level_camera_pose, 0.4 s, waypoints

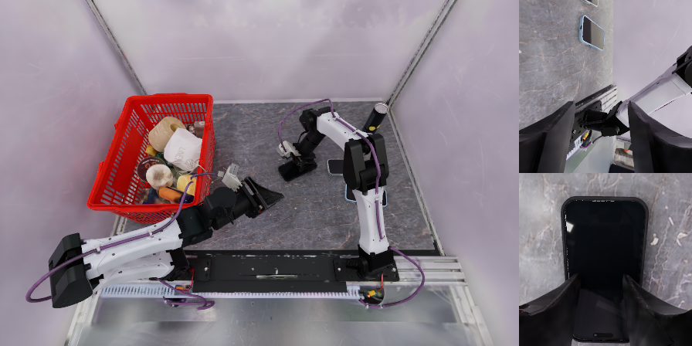R 129 823 496, -48 84 -27, -46 2 89, 40. L 24 647 280, 73 31 61, 40 -92 -1, 48. Camera 851, -2 87 49, 100 3 0
R532706374452584473454502589040 L506662320573531561540408499048

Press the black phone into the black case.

R532698374451585480454495589044
